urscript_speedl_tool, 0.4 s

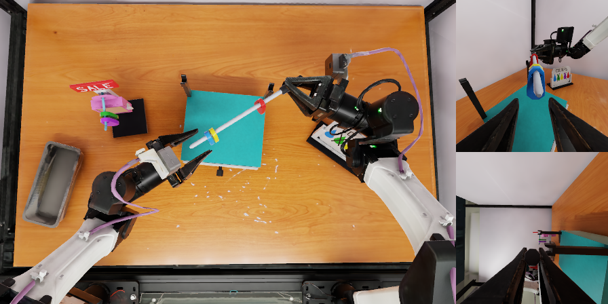R 131 540 176, -91 0 42, 0 100 -1, 15. L -49 580 65, 84 3 54, 54 -2 -84, 43. Camera 755, 2 100 8, 100 -2 0

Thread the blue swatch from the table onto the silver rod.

speedl(in_tool([0.000, 0.000, 0.000, 0.00, 0.00, 0.00]), a=5) # right
rq_move(255) # right
speedl(in_tool([0.039, 0.014, -0.121, 0.18, -0.22, -0.27]), a=5) # left
rq_move(128) # left
